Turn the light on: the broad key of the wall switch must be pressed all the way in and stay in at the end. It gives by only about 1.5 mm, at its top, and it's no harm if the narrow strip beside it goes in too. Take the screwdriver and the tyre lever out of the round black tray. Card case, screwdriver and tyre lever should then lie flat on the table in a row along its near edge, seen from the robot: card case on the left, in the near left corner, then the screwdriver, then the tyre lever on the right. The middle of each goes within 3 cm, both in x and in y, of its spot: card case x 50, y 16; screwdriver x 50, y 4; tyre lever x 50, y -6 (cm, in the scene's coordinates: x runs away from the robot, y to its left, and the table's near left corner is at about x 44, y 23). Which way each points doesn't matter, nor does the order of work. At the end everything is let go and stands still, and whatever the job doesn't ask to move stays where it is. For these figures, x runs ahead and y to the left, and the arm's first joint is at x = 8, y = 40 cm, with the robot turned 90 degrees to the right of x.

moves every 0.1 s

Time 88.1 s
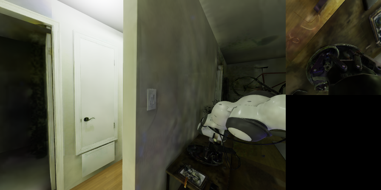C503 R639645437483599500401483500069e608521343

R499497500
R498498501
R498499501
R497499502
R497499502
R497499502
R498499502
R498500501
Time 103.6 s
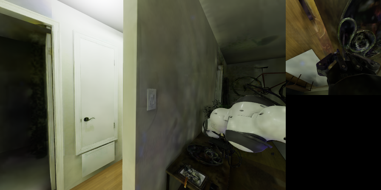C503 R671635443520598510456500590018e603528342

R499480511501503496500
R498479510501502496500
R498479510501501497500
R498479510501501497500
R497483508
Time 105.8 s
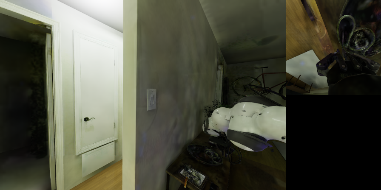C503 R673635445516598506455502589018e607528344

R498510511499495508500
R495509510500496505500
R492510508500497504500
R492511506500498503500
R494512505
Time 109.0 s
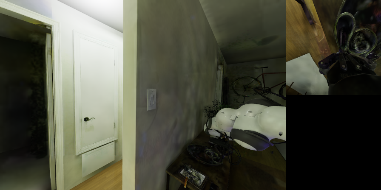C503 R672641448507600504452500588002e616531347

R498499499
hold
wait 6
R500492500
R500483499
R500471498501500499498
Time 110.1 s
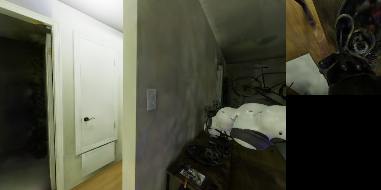C503 R671640448507600504451500587002e615529347

R500460495502500497498
R496455487502500497498
R491455478501499496498
R480468467499497499498
R473481458498496501498
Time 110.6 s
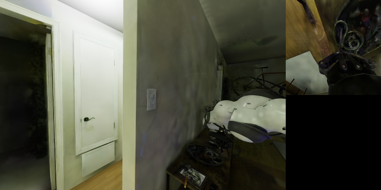C503 R668627446509599506450500587002e609521344

R471492455498495502498
R471496453498495502498
R471497454499495503498
R470496456500495503498
R479495468501497503498
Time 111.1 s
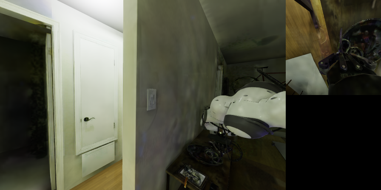C503 R655627432506600500444504583003e599514337

R478496469502496504498
R477498469502495504498
R477499469502495505498
R475508470501496505498
R475516473501497506498
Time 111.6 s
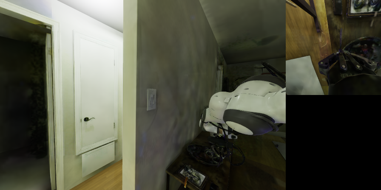C503 R645629421501600496438504579003e593509331

R483514481502498504498
R489518487502499504498
R493518492502499504498
R495519495503500504498
R498518497503500503498
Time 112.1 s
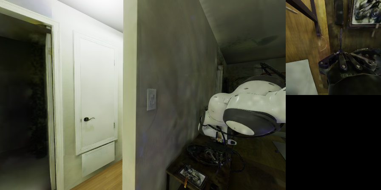C503 R638636415495600492436503576003e592509330

R501516500503500502498
R503514502503500501498
R504513503503500501498
R505512505503501501498
R505512506503501500498
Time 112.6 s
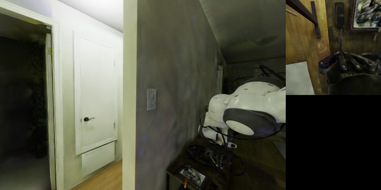C503 R636640412492599490435502576002e593509331

R505513507503501500498
R505513507503500500498
R506511508504500500498
R507509508504501499498
R508507509504501499498
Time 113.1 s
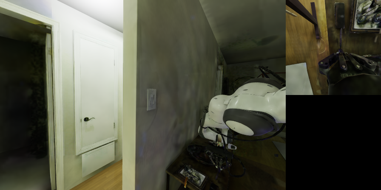C503 R635642412491599489434502575002e594510332

R508506509504501499498
R508506509504501499498
R509506509504501499498
R509506507503501498498
R507505505502501498498
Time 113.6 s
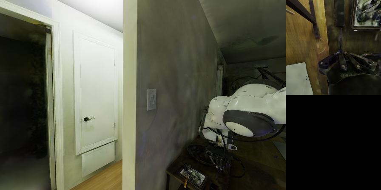C503 R636643413491599492435500576002e594511333

R504503503
R501500502
hold
R499498500
R499498500
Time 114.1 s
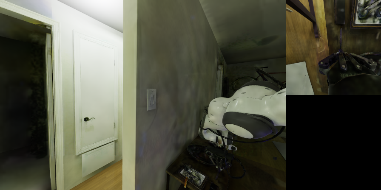C503 R637643414492599493435500576002e594513333

R500498499
R500498499
R500498499
R500498499
R500498499
R500498499
R499499498
R499499498
R499499498
R499499498
R500499498
R500499498
R501504499
R501508499
R501511500
R501512500
R501515500
R500516502
R500515503
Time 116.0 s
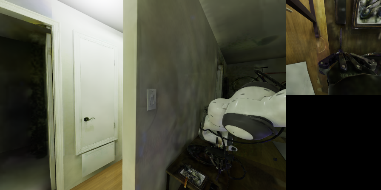C503 R637645413492599492435501576002e593514333

R500515504
R500516506
R500514507
R500512508
R500510508
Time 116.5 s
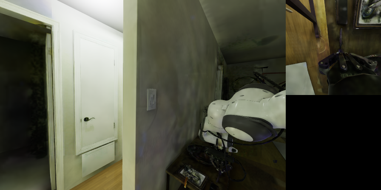C503 R637647412492599492435502576002e593515333

R500509508
R501508507
R501506505
R501503503
hold
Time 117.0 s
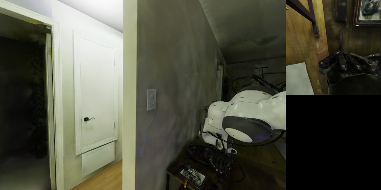C503 R638650414492599492436500577002e595517335

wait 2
R499499498
R500499498
R500499498
R500499498
R500499498
R500499498
R500499498
R500499498500500500516
R500499498500500500516
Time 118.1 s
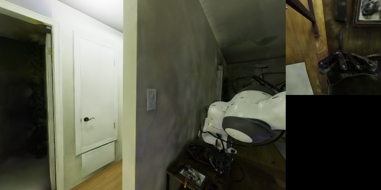C503 R637650415492599493435500576009e595517335

R500499498500500500513
R500499498500500500505
hold
hold
hold
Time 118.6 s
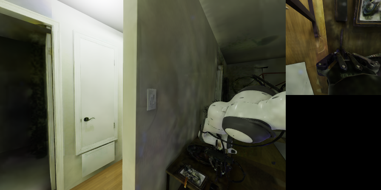C503 R637650414492599493435500576019e595517335

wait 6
R500486500
R500474500
R501458499
R500446497
R503448502500501500500
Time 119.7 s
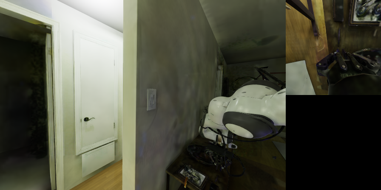C503 R639639417493600496435498576019e594511332

R507453508502504499500
R513471518506508498491
R518487526509511496491
R516498525509510496494
R516505527509510496495
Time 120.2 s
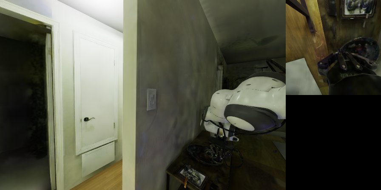C503 R643628424495600508441491580009e594506330

R515509528509510496495
R515511529508509496500
R513512528507508496500
R509512525505506497500
R507512524505505497500
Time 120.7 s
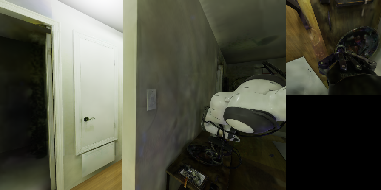C503 R648628431500598518448485584004e594508331

R506512522504505498490
R505512521504504498497
R505511521503504498500
R504511521503504498500
R504511521503504498500
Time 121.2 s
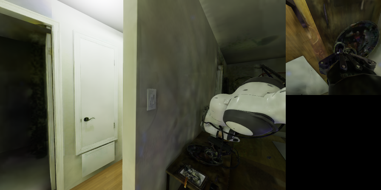C503 R650628434503597522450482585000e594510332

R503511519503503499500
R502512516502503499500
R501511513
R500511512
R499510512
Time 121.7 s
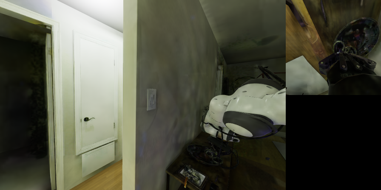C503 R651629436504597524452481586000e594511333

R499510512
R499509510
R500507507
R500504504
hold
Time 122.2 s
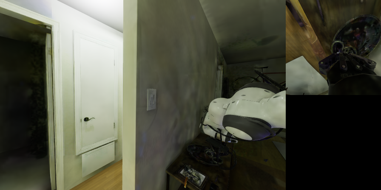C503 R651632439505597524453481586000e595514335

hold
R499497499
R500497498
R500497498
R500497498
R500497498
R500497498
R500497498
R500497498
R499507497499497503500
R498517496497495507500
R497524496497493508500
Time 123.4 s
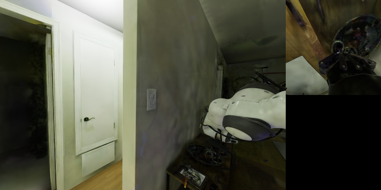C503 R652634438503597523452481586000e596515335

R495527497497493509500
R494525501498494508500
R493523502498495506500
R493522503499496504500
R494523503499497503500
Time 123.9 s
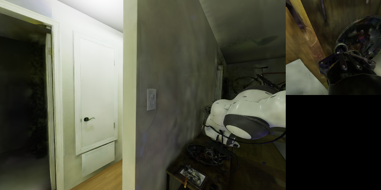C503 R651640437497597522451479584000e600516338

R495523503499497502500
R497523503499497501500
R500521504
R501519505500497502500
R504516507502497503500
